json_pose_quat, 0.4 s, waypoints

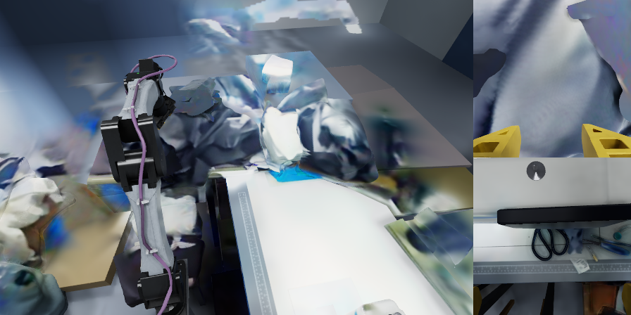R 272 -201 321, 47 1 -88, -1 -100 -2, 93. L -7 714 172, -1 51 -86, 64 66 39, 38. Camera 135 -2 701, 11 67 -73, 99 -17 0
{"right": {"position": [0.272, -0.201, 0.321], "rotation": [0.008, -0.970, 0.006, -0.242], "gripper": 0.093}, "left": {"position": [-0.007, 0.714, 0.172], "rotation": [0.093, -0.328, -0.907, -0.246], "gripper": 0.038}}

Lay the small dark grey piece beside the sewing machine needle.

{"left": {"position": [0.008, 0.618, 0.170], "rotation": [0.092, -0.501, -0.860, -0.033]}}
